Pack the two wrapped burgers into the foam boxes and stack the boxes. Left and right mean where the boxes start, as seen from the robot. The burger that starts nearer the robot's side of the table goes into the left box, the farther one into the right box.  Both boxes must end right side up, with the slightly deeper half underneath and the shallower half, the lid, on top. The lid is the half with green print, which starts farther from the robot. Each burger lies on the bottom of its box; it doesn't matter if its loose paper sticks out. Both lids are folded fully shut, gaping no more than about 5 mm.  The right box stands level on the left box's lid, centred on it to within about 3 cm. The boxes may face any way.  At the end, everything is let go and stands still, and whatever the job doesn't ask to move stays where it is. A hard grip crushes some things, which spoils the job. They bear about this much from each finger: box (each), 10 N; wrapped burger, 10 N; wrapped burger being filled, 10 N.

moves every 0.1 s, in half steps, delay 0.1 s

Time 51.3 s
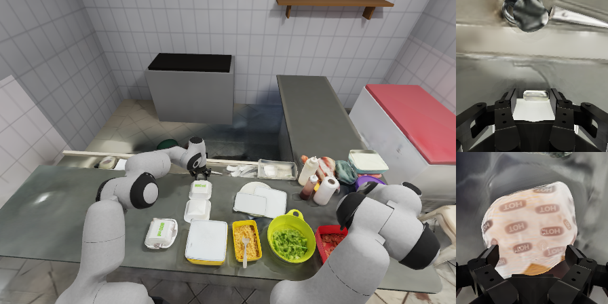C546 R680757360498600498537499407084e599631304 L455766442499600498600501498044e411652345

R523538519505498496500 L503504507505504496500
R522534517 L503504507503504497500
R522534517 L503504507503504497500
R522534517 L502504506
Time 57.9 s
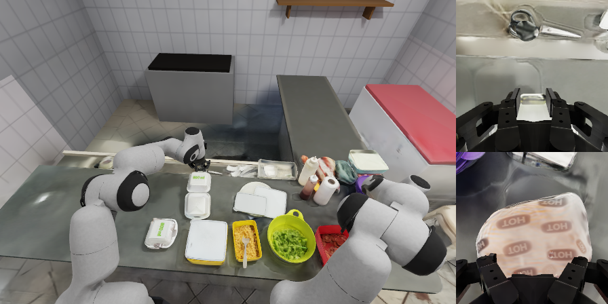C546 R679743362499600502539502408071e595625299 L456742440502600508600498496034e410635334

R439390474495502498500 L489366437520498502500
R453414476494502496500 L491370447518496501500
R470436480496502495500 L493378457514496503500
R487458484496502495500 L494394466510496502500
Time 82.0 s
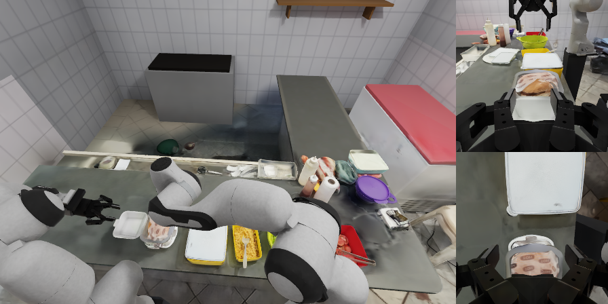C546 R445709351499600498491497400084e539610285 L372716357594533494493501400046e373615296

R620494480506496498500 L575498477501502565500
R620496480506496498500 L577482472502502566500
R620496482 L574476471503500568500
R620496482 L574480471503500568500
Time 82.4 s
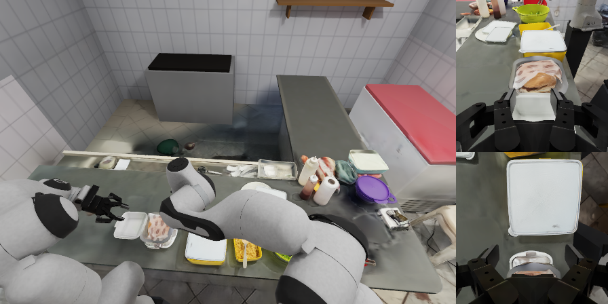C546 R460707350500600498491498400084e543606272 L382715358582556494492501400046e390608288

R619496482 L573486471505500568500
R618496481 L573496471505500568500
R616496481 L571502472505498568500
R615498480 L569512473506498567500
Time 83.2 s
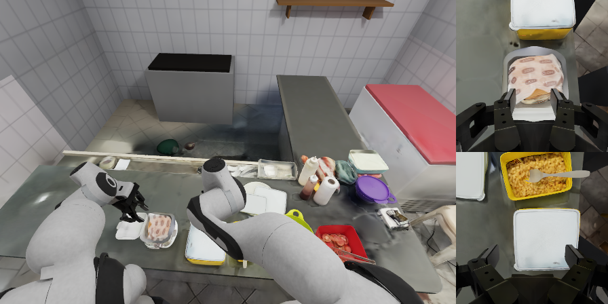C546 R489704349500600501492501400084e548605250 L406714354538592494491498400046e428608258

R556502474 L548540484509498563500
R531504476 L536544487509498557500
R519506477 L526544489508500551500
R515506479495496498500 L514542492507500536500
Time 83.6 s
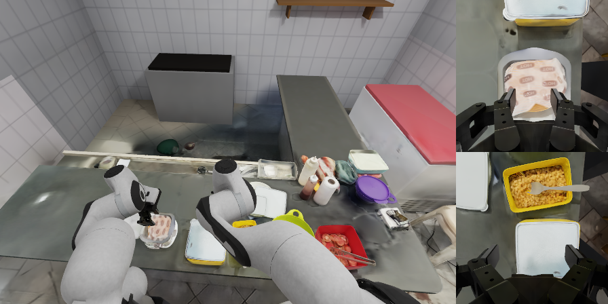C546 R496703348500600502491502400084e549605245 L415720353513599497492498400046e437614248

R513508479495496498500 L509540496506500524500
R513506484 L506538500506500515500
R509504490 L507540501506502508500
R507500495 L510530502504502505500
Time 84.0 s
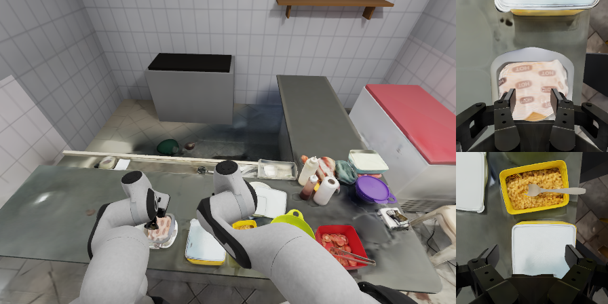C546 R497704346500600500493500400084e550606244 L417726351502600498493498400046e440616245

L510520504
L509512505
L508506508
L508482508
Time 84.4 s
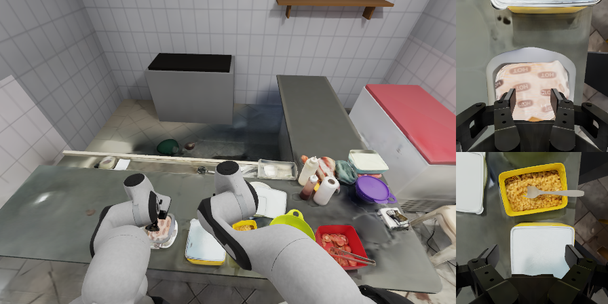C546 R498704346501600500493500400084e549606243 L418729351501600497493498400046e440615246

L508460508
L505430507505502502539
L502404504503502503539
L498404501502502504536
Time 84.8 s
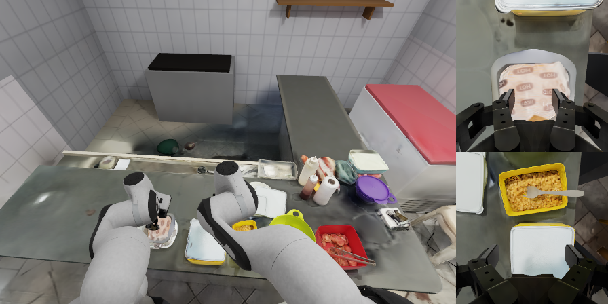C546 R498704346501600500493500400084e549606243 L418725352502600499493499400053e440616245

L495400498502502504528
L494404496500502504520
L491410495500502504512
L493432494
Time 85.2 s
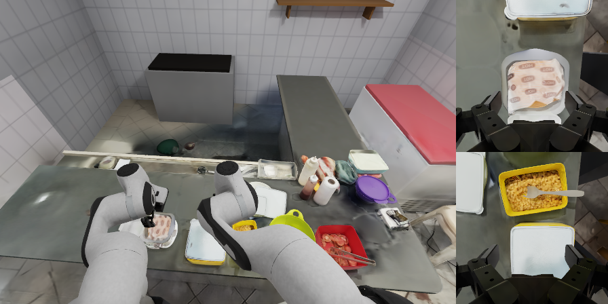C546 R498704346501600500493500400084e549606243 L418713353502600500492500400083e442619239

L491442495
L491450493
L491452493
L491454493
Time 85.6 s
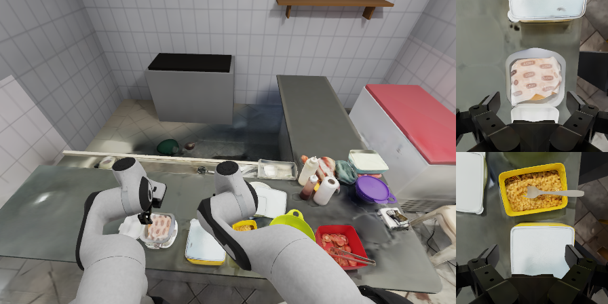C546 R498704346501600500493500400084e549606243 L418705353501600501492501400085e443621237

L490458496
L490462496
L490464496
L489464494
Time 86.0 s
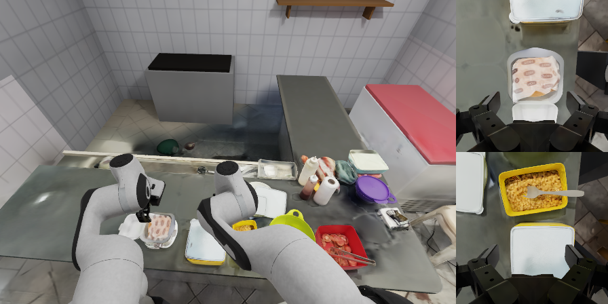C546 R498704346501600500493500400084e549606243 L417701353502600501492501400085e443621236

L489464494
L487470495
L489476494
L489482494
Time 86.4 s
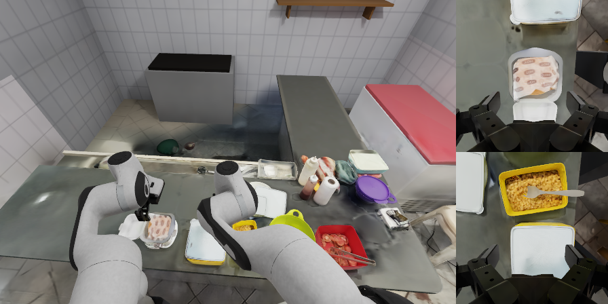C546 R498704346501600500493500400084e549606243 L417699353502600501491501400085e443621235

L489484494
L489484494
L489484494
L490486496
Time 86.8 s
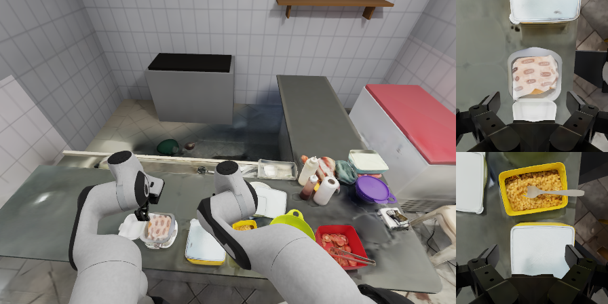C546 R498704346501600500493500400084e549606243 L417698352501600500491500400085e443622235

L493490499
L496494500
hold
hold
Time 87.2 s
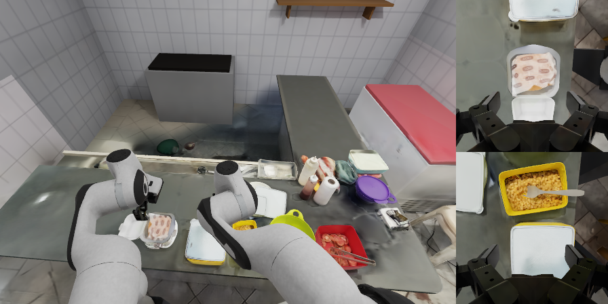C546 R498704346501600500493500400084e549606243 L416696352500600500492500400085e443622235

hold
hold
L485508500499500492461
L468512502498500486461
L443520504497500473464
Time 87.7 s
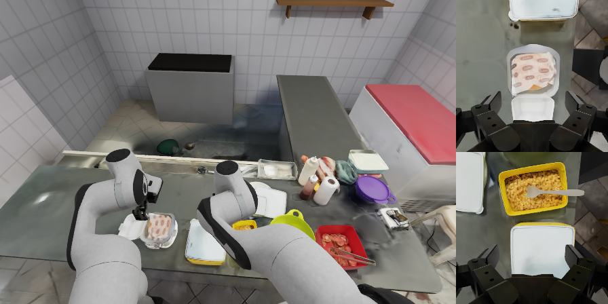C546 R498704346501600500493500400084e549606243 L415696352500600500493500400078e443621236

L424530506497502462473
L414540508497504456482
L413544511497504451491
L417546513497504451500
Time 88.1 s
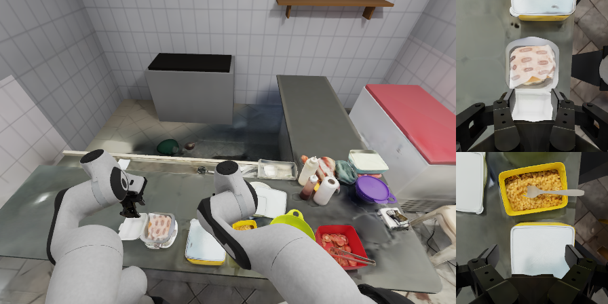C546 R498704346501600500493500400084e549606243 L404698352515599499494499400046e438616242

L421544518497506451500
L423538524499506451500
L424534526499506451500
L421532529499504451500
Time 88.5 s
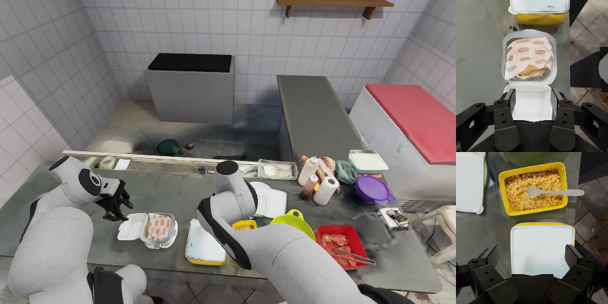C546 R498704346501600500493500400084e549606243 L390703351535594497494499400046e427608255

L418532528499504451500
L417536531499504451500
L417538531499504451500
L419546530499504451500
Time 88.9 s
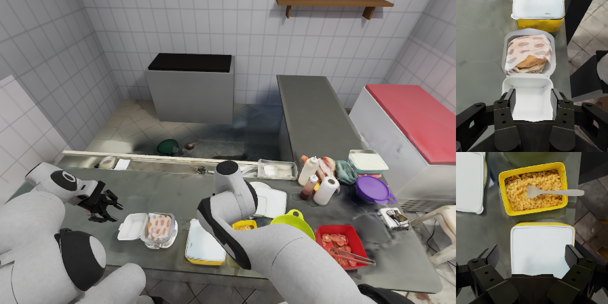C546 R498704346501600500493500400084e549606243 L378707352554584495494499400046e412604269

L419552530501504450500
L424562530501504450500
L427570533501504450500
L435580532501502450500
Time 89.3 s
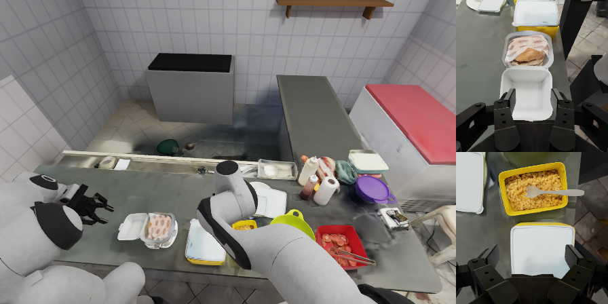C546 R498704346501600500493500400084e549606243 L366712352571570493493498400046e393606283

L442588533501502450500
L452596531501502450500
L459600531502502449500
L469606528504500457500e382610591
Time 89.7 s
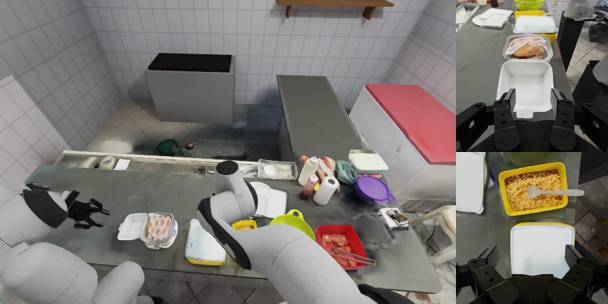C546 R498704346501600500493500400084e549606243 L357723353584553492492497400046e374615296

L477610527504500464500e400610581
L487608525503500477500
L496600526503502486500
L504580524503502492500
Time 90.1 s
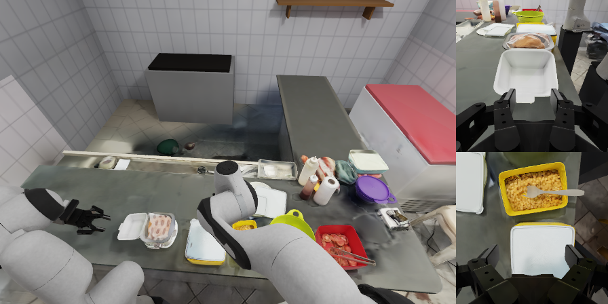C546 R498704346501600500493500400084e549606243 L353737354592539492492498400046e360628305

L506568524505502496500
L507560523
L507558521507500501500
L508556518505498502500
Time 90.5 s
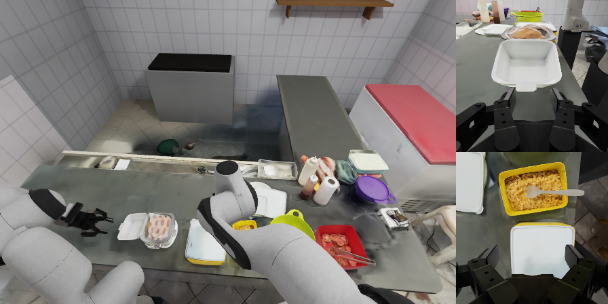C546 R498704346501600500493500400084e549606243 L353744354593536491491498400046e355634308

L508552518
L510550518
L510548518
L510548518
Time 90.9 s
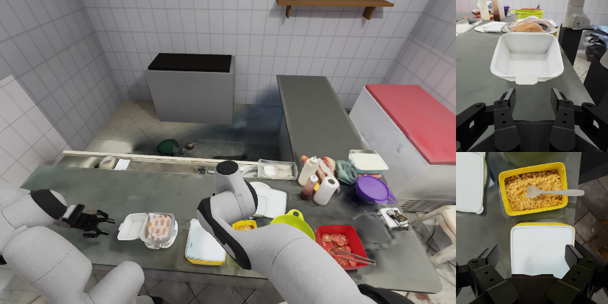C546 R498704346501600500493500400084e549606243 L353748354593536491491498400046e354636309

L510548518
L510544518
L509538516
L507532517
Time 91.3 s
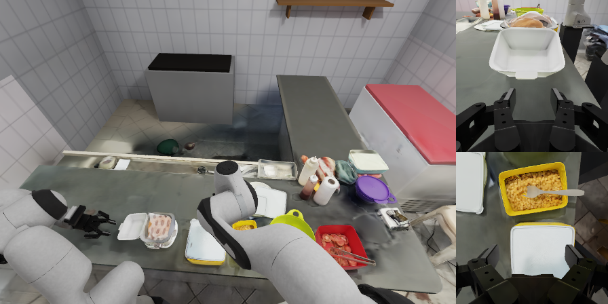C546 R498704346501600500493500400084e549606243 L353750354593536491491498400046e353637310

L507530517
L507528517
L509528516
L510526513
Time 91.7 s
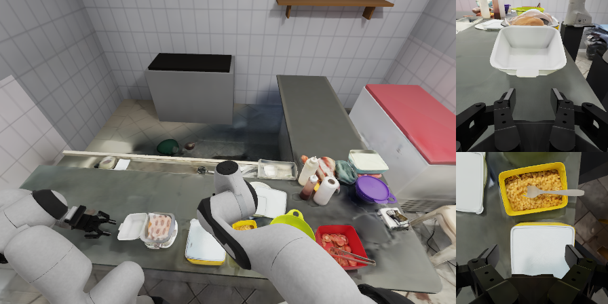C546 R498704346501600500493500400084e549606243 L353751355593537492492499400046e353638311

L508518509
L504510505
hold
L496496500
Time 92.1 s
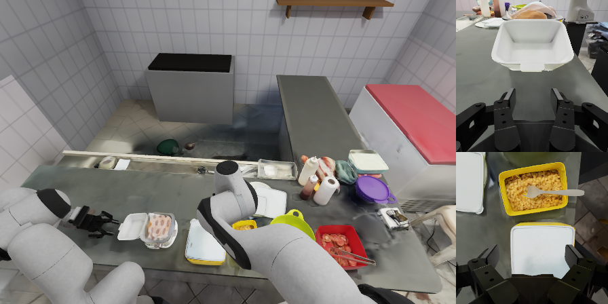C546 R498704346501600500493500400084e549606243 L355755357593537492492500400046e353639313

L496494500
L497494499
L502494499
L504496498
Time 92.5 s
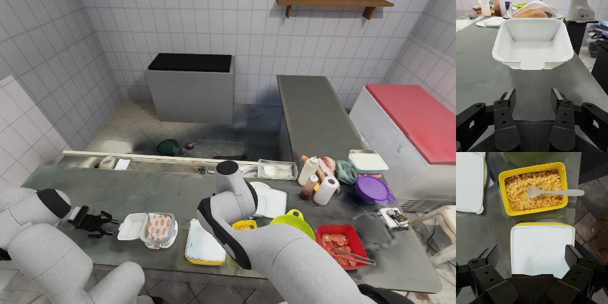C546 R498704346501600500493500400084e549606243 L354755357592537492492500400046e353639313

L504496498
L504496498
L504496498
L504496498
L503496497
L503496497
L503496497
L503496497
L503496497
L503496497
L502496499
L502496499
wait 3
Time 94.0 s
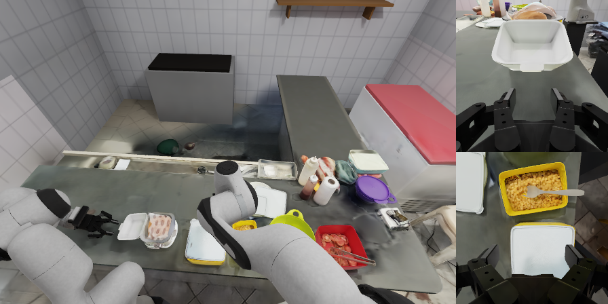C546 R498704346501600500493500400084e549606243 L354754357592537492492500400046e353639312

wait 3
L513506499
L525512498
L544518497
L557526496
L564530497
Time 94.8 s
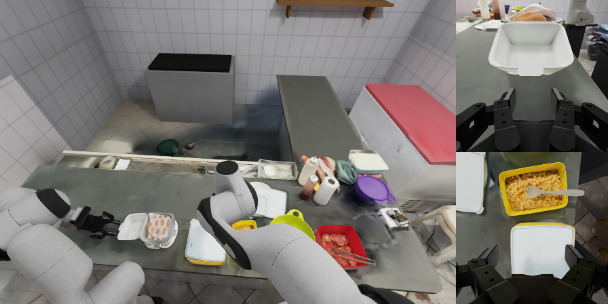C546 R498704346501600500493500400084e549606243 L358755356593535492492500400046e354638312

L566530496
L559528497
L553526497502502506500
L541518500503502507500
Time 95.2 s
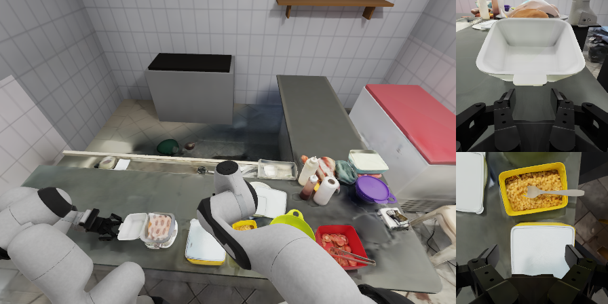C546 R498704346501600500493500400084e549606243 L367758355594534492492499400046e355637313

L533510501503500507500
L516498502505500507500
L502488504505500507500
L491480504505500507500
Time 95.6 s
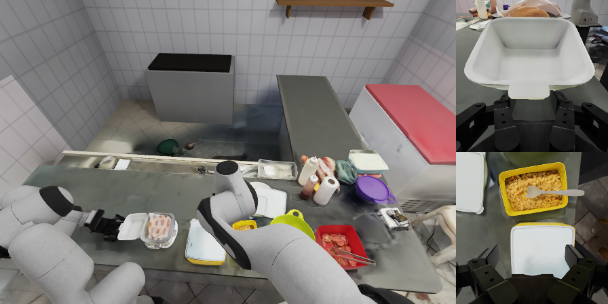C546 R498704346501600500493500400084e549606243 L372758354593535492492499400046e357635313

L487476505502500506500
L484470504
L483466501
L482460499
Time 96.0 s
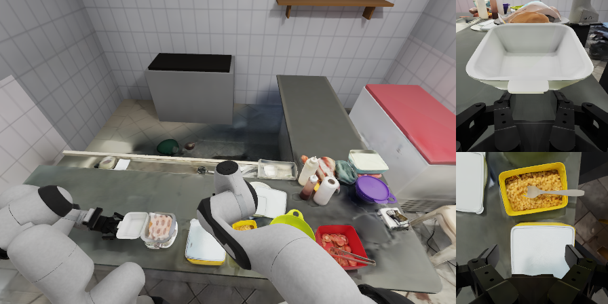C546 R498704346501600500493500400084e549606243 L371755355593537492491501400046e359633312

L480456498
L481450497
L481446497
L483440496
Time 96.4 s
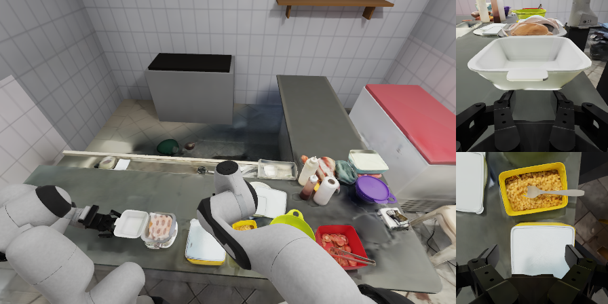C546 R498704346501600500493500400084e549606243 L369749356593536493492502400046e361630310

L487434495
L493426494
L501420493
L511418491
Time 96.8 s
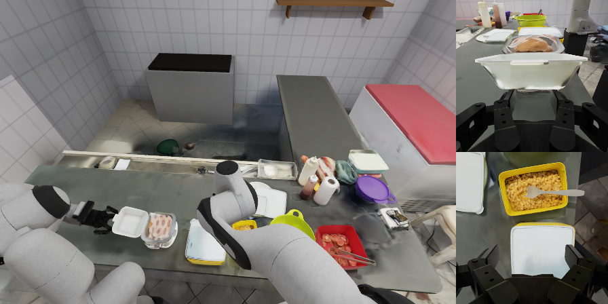C546 R498704346501600500493500400084e549606243 L368739356593536493492502400046e364625306

L521418489
L533424490
L544426490
L556434494
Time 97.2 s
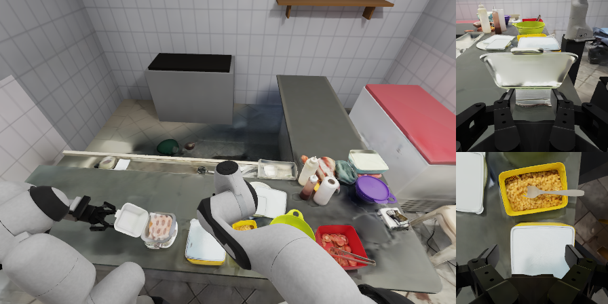C546 R498704346501600500493500400084e549606243 L370727355593536492491501400046e370619302

L566438496
L573446497
L579452497
L579460497499498513500
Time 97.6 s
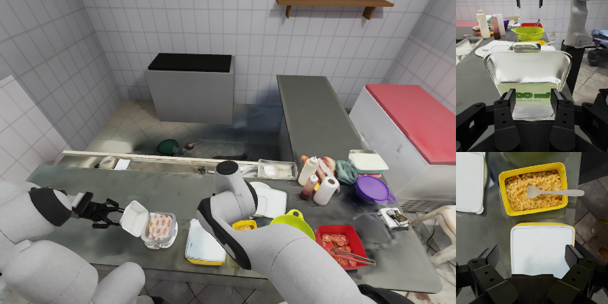C546 R498704346501600500493500400084e549606243 L379719354593536492491501400046e378613296

L575468497500498526500
L571478498503498542500
L567482500505496552500
L566486498505496559500
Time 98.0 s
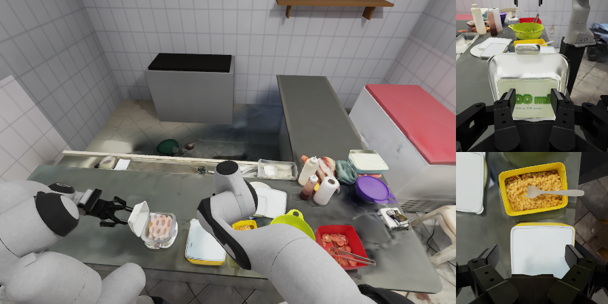C546 R498704346501600500493500400084e549606243 L389715353589545491489500401046e389608289

L568490495507496562500
L566496496507496562500
L565500494509496561500
L562508493509496561500
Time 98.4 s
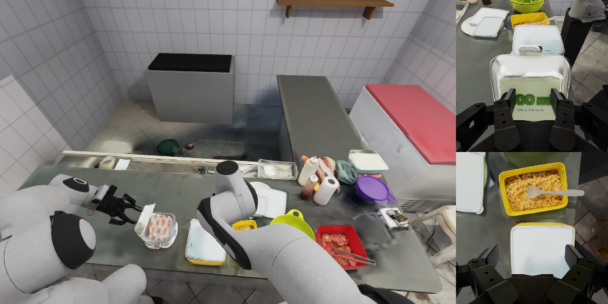C546 R498704346501600500493500400084e549606243 L399714353573568491489499401046e407604275

L559512495509496561500
L556516494509496561500
L555520496510496561500
L550524496510498561500
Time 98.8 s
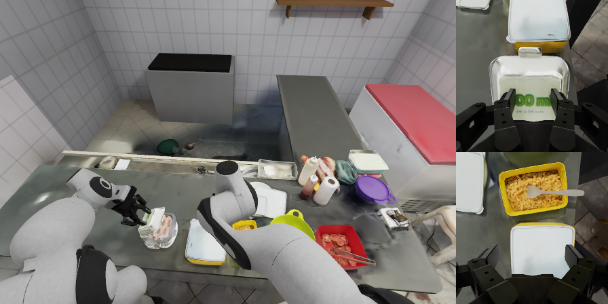C546 R498704346501600500493500400084e549606243 L408717352551586493490497401046e422606261

L547526498512498558500
L539526501512500554500e543534423
L531524502511500547500e533528438
L526524504509500542500
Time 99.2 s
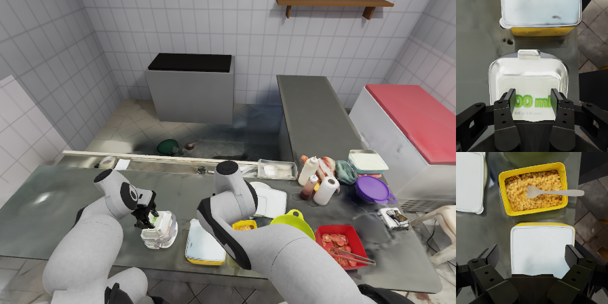C546 R498704346501600500493500400084e549606243 L415722351526596495492497400046e432611250

L522524506507500536500
L521524509508502534500
L522524510507502532500
L520512511507504523500
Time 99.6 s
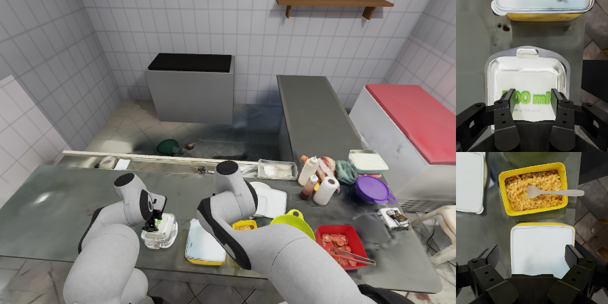C546 R498704346501600500493500400084e549606243 L417727350508600497493497400046e436613246

L519510509505504513500
L518508507504504505500
L517508508
L517486508
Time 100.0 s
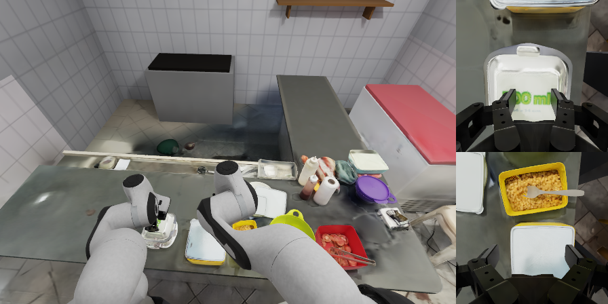C546 R498704346501600500493500400084e549606243 L417728350501600498493498400046e438615244

L517464508
L515428509503504501539
L515394509503504501539
L514366512503502501536
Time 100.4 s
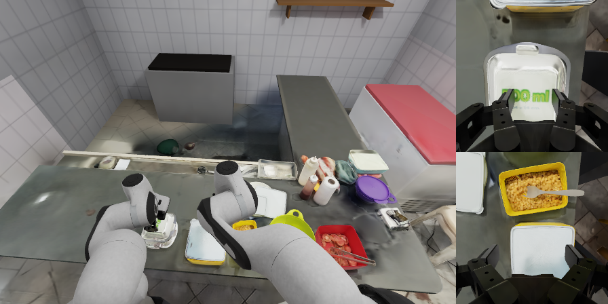C546 R498704346501600500493500400084e549606243 L417725350500600498493498400053e439616243

L514352512504502500528
L511348511504504500519
L506350508504504498511
L505388507
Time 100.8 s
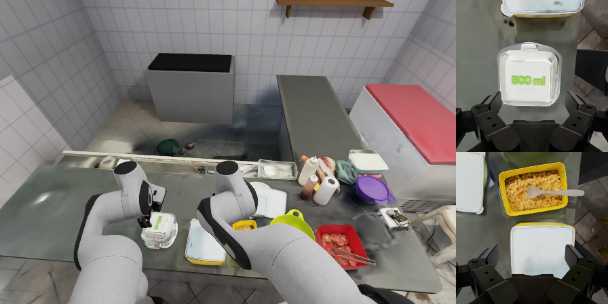C546 R498704346501600500493500400084e549606243 L416708351500600499493499400083e441620236

L508426508
L509460505
L509476505
L509478505
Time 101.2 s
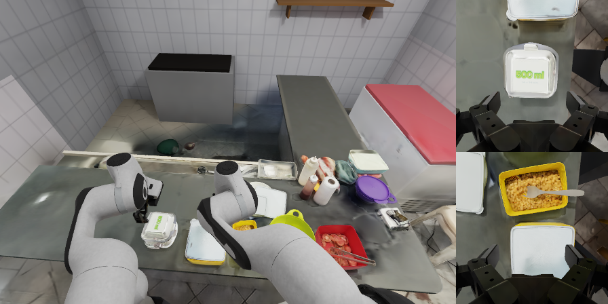C546 R498704346501600500493500400084e549606243 L416699351500600500493500400085e441622233

L508478508
L508480508
L508484508
L506492504
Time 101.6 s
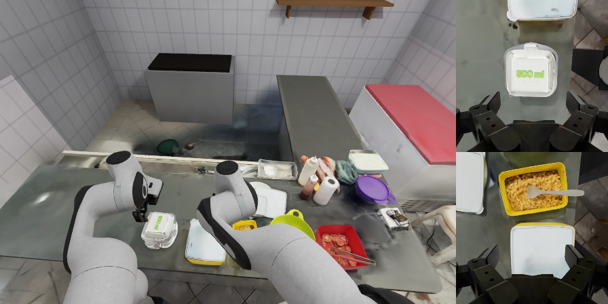C546 R498704346501600500493500400084e549606243 L416697351500600500492500400085e441622233

L507500501
L506504500
L504504498
hold
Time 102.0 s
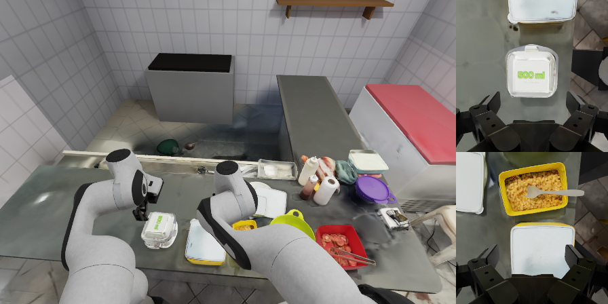C546 R498704346501600500493500400084e549606243 L417696351501600499491499400085e440621234

hold
hold
hold
hold
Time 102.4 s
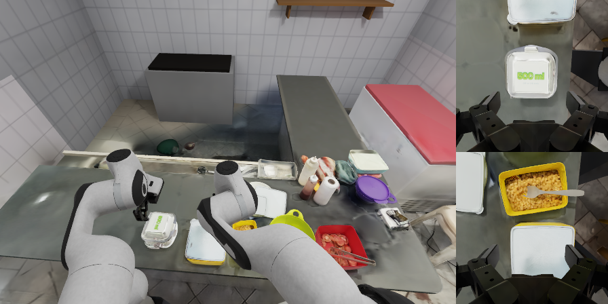C546 R498704346501600500493500400084e549606243 L417696351501600499491499400085e439620234

hold
hold
hold
hold
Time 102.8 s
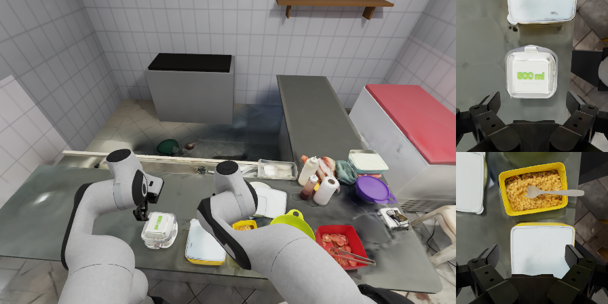C546 R498704346501600500493500400084e549606243 L417696351501600499491499400085e439620234

hold
hold
hold
hold
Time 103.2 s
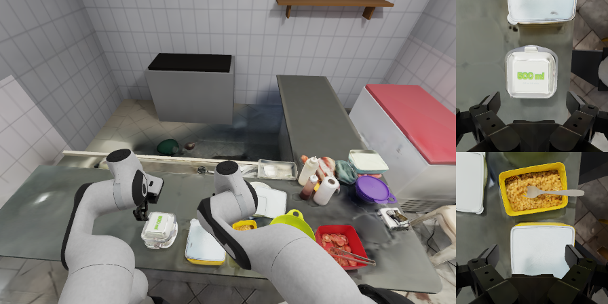C546 R498704346501600500493500400084e549606243 L417696351501600499491499400085e439620234

done
